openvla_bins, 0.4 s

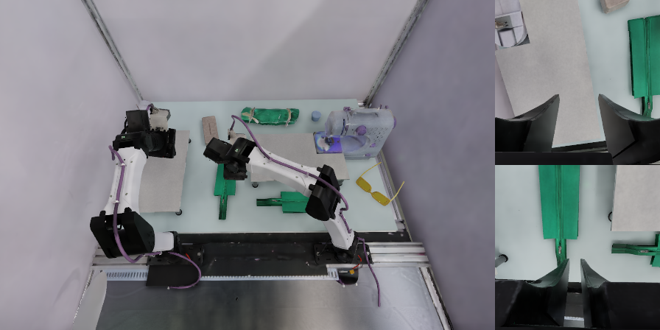R -47 40 905, -4 5 100, 100 4 4, 16. L -298 -52 905, 10 -13 99, 99 13 -8, 54. Camera 958, -2 -51 -86

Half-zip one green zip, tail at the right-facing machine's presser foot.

101 149 142 119 132 126 48 109 152 111 125 136 143 158
